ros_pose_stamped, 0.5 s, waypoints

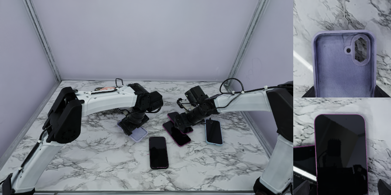R 349 -194 32, 38 26 -89, 41 -91 -8, 89. L 306 56 48, 25 21 -95, 71 -71 3, 74. Camera -180 -1 645, 76 -1 -65, 0 -100 1
right_pose: {position: {x: 0.3494, y: -0.1938, z: 0.0321}, orientation: {x: -0.952, y: -0.195, z: -0.220, w: 0.089}}
right_gripper: {position: 0.0890}
left_pose: {position: {x: 0.3064, y: 0.0557, z: 0.0479}, orientation: {x: -0.911, y: -0.380, z: -0.155, w: 0.048}}
left_gripper: {position: 0.0744}

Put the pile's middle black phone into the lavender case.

right_pose: {position: {x: 0.3599, y: -0.1922, z: 0.0464}, orientation: {x: -0.941, y: -0.205, z: -0.245, w: 0.112}}
right_gripper: {position: 0.0902}
left_pose: {position: {x: 0.3028, y: 0.0577, z: 0.0270}, orientation: {x: -0.905, y: -0.384, z: -0.166, w: 0.078}}
left_gripper: {position: 0.0643}
